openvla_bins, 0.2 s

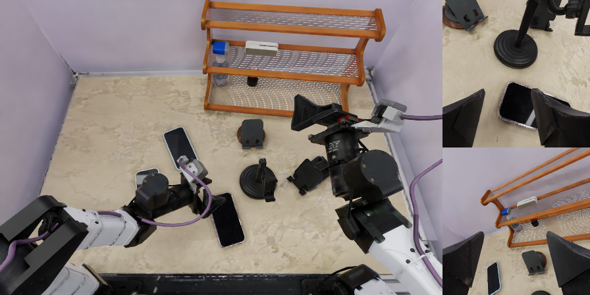R 202 -91 573, -3 -94 34, 86 15 49, 92. L -15 118 765, 84 -28 46, 53 60 -60, 68. Camera 802, -2 -48 -88

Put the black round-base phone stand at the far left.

128 128 128 128 128 128 254 153 132 149 137 129 142 161
